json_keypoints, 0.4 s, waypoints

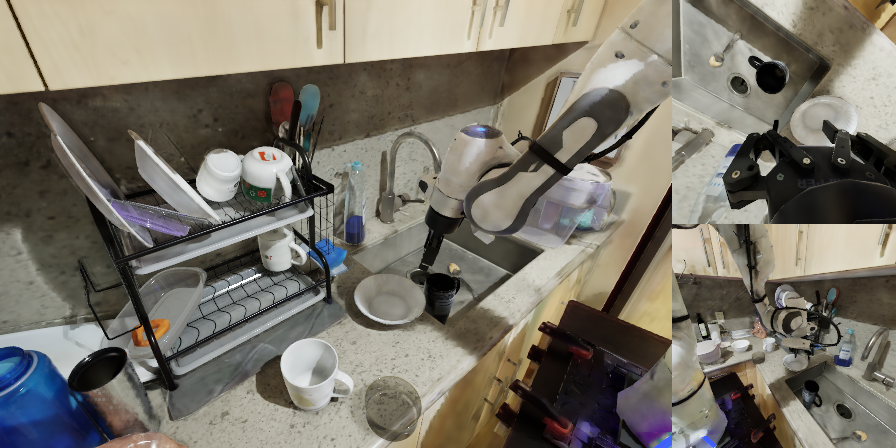R 494 -39 292, 22 -6 -97, -33 94 -13, 77. Camera 223 600 790, 57 -64 -52, -75 -66 -2
{"arm": {"points": [466.8, -31.8, 408.7, 509.5, -84.7, 298.6, 477.9, 6.2, 285.5]}}

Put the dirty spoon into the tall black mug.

{"arm": {"points": [494.5, -107.5, 360.1, 542.8, -142.4, 247.3, 492.3, -73.0, 237.4]}}
